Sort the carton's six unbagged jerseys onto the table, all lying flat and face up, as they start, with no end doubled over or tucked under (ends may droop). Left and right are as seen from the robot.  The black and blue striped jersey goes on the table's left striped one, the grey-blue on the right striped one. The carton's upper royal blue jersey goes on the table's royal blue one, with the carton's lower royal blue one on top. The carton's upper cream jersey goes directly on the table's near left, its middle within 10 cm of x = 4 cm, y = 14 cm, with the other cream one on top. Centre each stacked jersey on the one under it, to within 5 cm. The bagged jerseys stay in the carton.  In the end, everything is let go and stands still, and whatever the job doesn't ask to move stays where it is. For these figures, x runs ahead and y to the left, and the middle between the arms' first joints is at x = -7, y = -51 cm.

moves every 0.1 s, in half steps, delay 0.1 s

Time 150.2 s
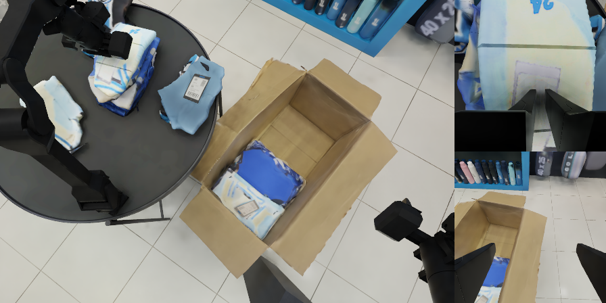C575 R597622254541565563585498447086 L416658363519596522598484484007

L324542445496422498494
L341540431498426498494
L360538423498432498494
L384534423498440498494
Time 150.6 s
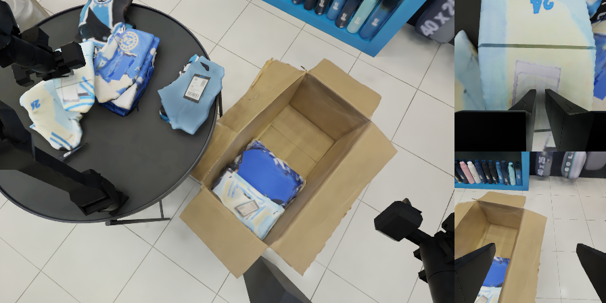C575 R597622254541565563585498447086 L383666350506596527592484536007

L408530427498448498494
L429524437500458498494
L451518451500470498494
L473512470500482500494
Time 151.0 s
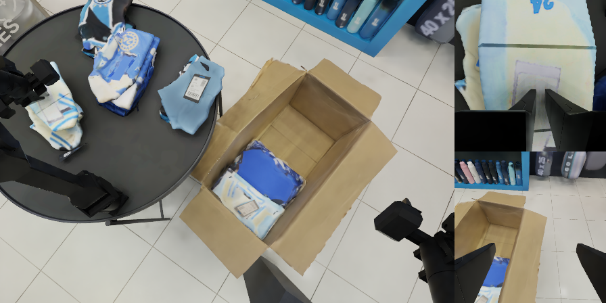C575 R597622254541565563585498447086 L368670338499596527577484562007

L491504489500494500494
hold
hold
hold
